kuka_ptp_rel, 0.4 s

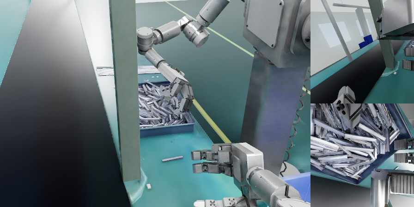R joints -57 79 -139 62 108 -84 48, 354 -152 87, 30 15 -94, 13 -99 -11, 95, tips -59 -41 149, -89 -149 147, -65 -169 144, -5 -90 64. L joints -82 -47 -129 91 -113 -125 -10, 368 430 209, 94 1 -33, 1 -100 1, 128, tips -61 48 147, -94 190 126, -73 218 119, -11 105 32. Camera 510 944 710, -7 -87 -49, -100 8 0

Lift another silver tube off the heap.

R: PTP_REL {A1 0.50, A2 1.04, A3 0.69, A4 -2.71, A5 0.00, A6 -1.38, A7 -1.72}
R: GRIP(81.6)
R: SET_thumb({thumb_x 0.2, thumb_y -5.5, thumb_z -1.8})
R: SET_index({index_x 3.6, index_y 5.7, index_z -0.8})
R: SET_middle({middle_x 3.5, middle_y 5.8, middle_z -0.5})
L: GRIP(128.2)
